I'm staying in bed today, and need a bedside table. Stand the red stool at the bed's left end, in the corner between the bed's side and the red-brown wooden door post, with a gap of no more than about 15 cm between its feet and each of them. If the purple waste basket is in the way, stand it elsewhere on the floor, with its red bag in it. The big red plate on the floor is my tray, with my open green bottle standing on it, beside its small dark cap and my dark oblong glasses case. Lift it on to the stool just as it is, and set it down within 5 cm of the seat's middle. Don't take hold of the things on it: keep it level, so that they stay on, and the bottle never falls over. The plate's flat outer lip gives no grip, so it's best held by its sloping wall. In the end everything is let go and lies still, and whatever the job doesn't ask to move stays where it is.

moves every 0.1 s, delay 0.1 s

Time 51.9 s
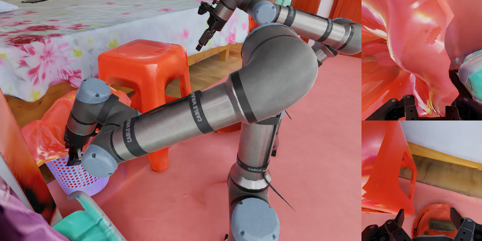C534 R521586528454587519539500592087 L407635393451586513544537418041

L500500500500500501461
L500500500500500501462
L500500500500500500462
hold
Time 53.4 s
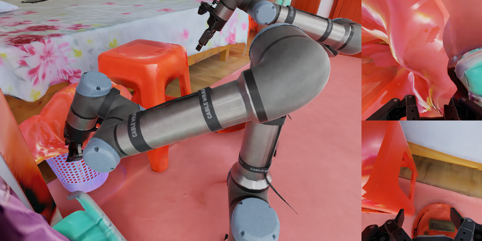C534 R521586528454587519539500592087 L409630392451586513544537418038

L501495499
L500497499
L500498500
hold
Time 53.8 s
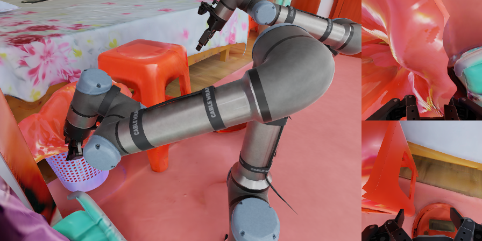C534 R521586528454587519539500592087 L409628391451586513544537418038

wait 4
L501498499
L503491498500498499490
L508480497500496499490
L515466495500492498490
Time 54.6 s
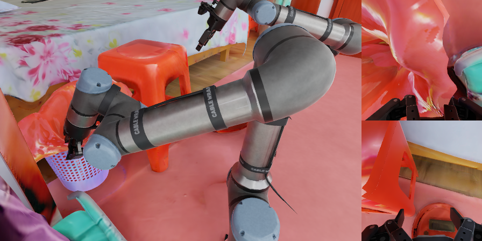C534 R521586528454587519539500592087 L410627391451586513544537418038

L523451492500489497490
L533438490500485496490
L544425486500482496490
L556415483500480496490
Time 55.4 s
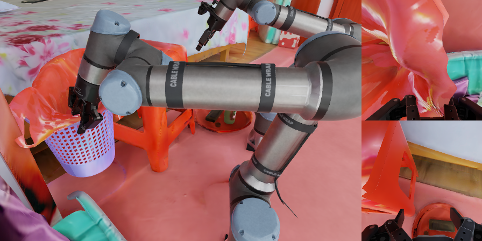C534 R521586528454587519539500592087 L429595384454589500566534433038

L586424473499480498490
L601420468498478499490
L583437473499483499490
L591438470498482500490
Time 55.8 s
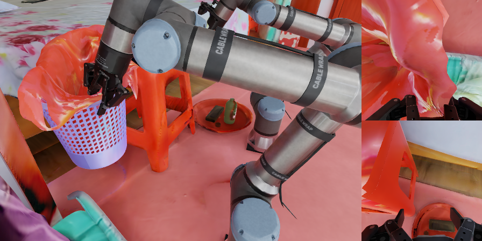C534 R521586528454587519539500592087 L448576378456589492576532444038

L597442468498482500490
L606443464498481501490
L610446461498482501490
L607453462498483502490
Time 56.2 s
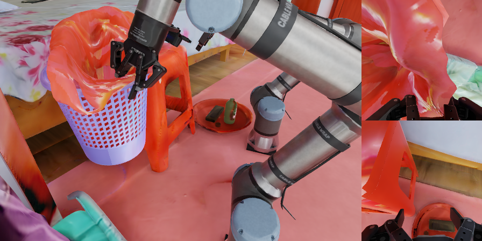C534 R521586528454587519539500592087 L471562369458589484584532456038

L596461465498485502490
L581470470498488502490
L560480477498491501490
L539488485499494501490
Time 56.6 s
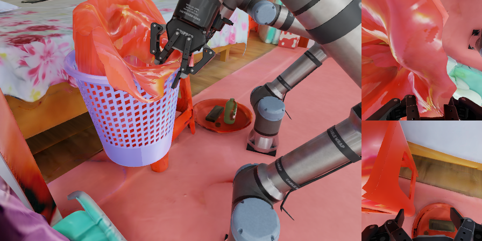C534 R521586528454587519539500592087 L494552360459588478588533466038

L522493491499496500490
L511497495
L505498497
L502499498
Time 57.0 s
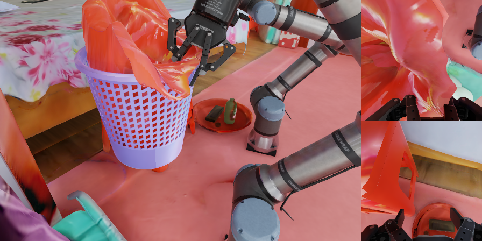C534 R521586528454587519539500592087 L501549357459588475589533469038

L501500499
hold
hold
hold
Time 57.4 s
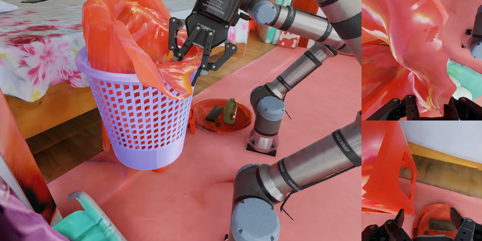C534 R521586528454587519539500592087 L501549357459588475590533470038

hold
L500502502500502500490
L500506508500505500490
L500512516500510500490
L500519527501516500490
L503527539501523500490
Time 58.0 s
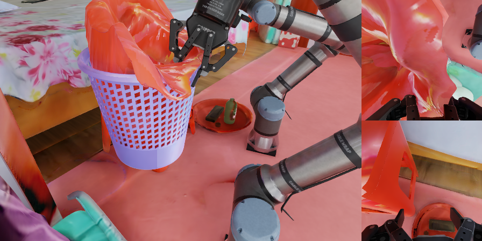C534 R521586528454587519539500592087 L502550358459588476588532467038

L507536550501530500490
L514544560501536500490
L523552568500542500490
L533559574500547499490
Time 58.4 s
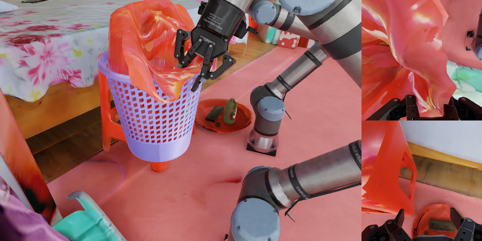C534 R521586528454587519539500592087 L503558369455588486579533448038

L546565577500551499490
L559570577500554499490
L572575574500556500490
L584578567501557500490
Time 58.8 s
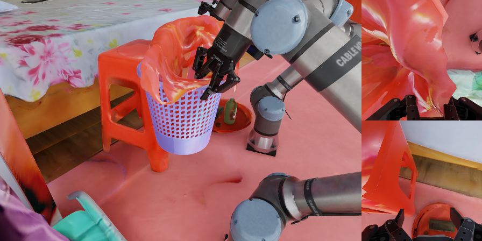C534 R521586528454587519539500592087 L513573387454588505551532420038

L568561549501544500490
L576562540501544500490
L582564532501545500490
L593569525500548500490
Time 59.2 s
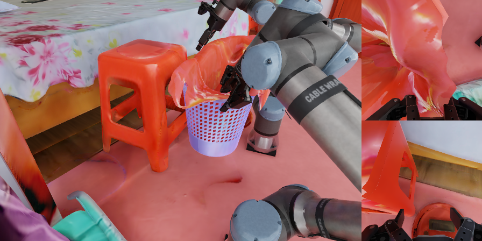C534 R521586528454587519539500592087 L532590400460588524515532407038

L600573517500551500490
L602573506501550500490
L599571496501548500490
L592566488501545500490
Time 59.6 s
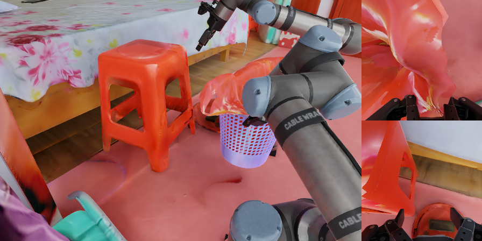C534 R521586528454587519539500592087 L555607404473588538477532408038

L581559482501540500490
L569550480501534500490
L554540480501528500490
L539529484501520500490
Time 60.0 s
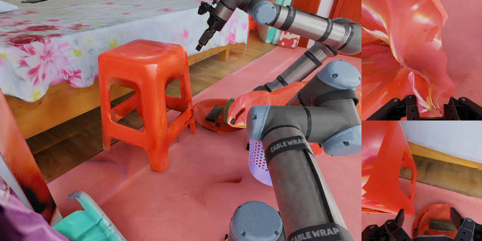C534 R521586528454587519539500592087 L575621400487588545447533422038

L525519489501513500490
L514511494500507500490
L508506497500504500490
L504503499
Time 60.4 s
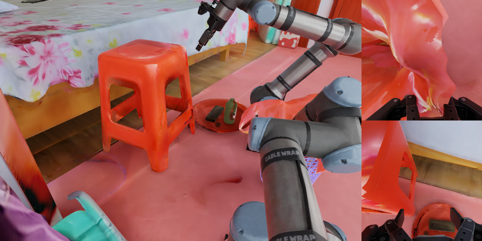C534 R521586528454587519539500592087 L582627397493588547437533429038

L502501500
hold
hold
hold
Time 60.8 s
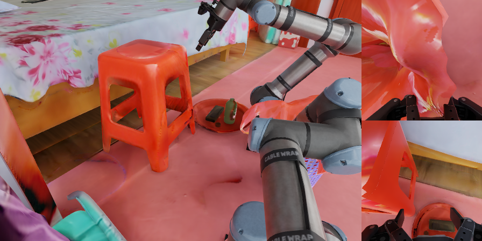C534 R521586528454587519539500592087 L582627396493588547437533430038

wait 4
L500504500
L500507500
L500509500
L500511500
L500511499
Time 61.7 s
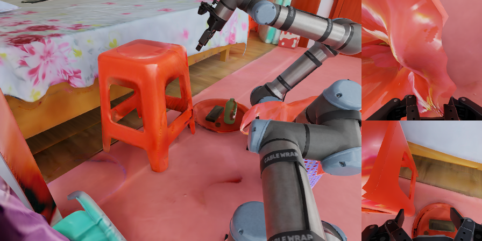C534 R521586528454587519539500592087 L582628397494588547436533430038

L500510499
L500509499
L500508500
L500507500
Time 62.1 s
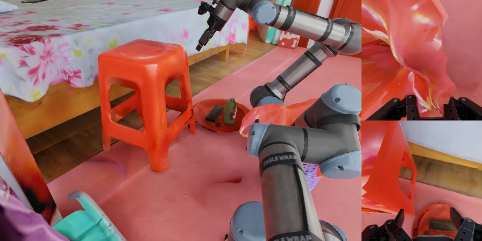C534 R521586528454587519539500592087 L582631397494588547436533430038

L500506500
L500506500
L500505500
L500505500
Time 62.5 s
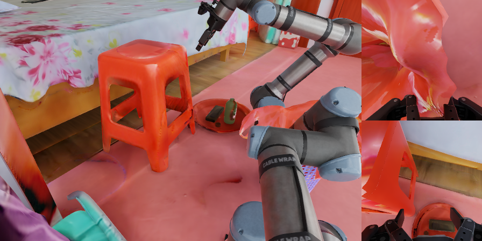C534 R521586528454587519539500592087 L582633397494588547436533430038

L500505500
L500504500
L500504499
L500504499
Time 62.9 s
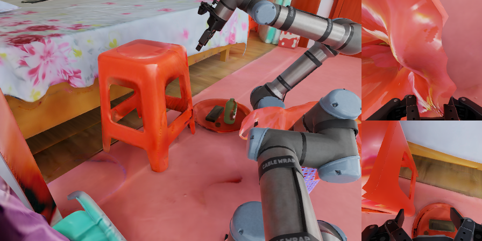C534 R521586528454587519539500592087 L582634397494588547436533430038

L500504499
L500504500
L500504500
L500504500
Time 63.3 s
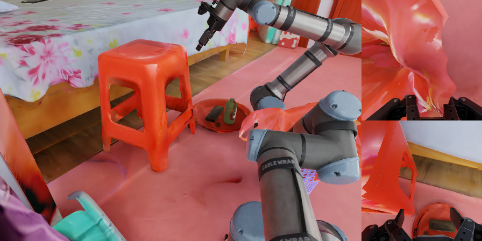C534 R521586528454587519539500592087 L582635397494588547436533430038

L500504500
L500503500
L500502500
L500502499
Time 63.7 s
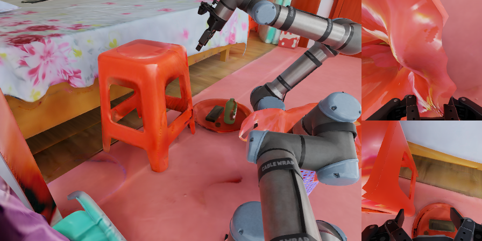C534 R521586528454587519539500592087 L582635397494588547436533430038

L500502499
L500502499
L500502499
L500502499
L500502499
L500502499
L500502499
L500502499
L500502499
L500502499
L500502498500500500540
L500501498500500500540
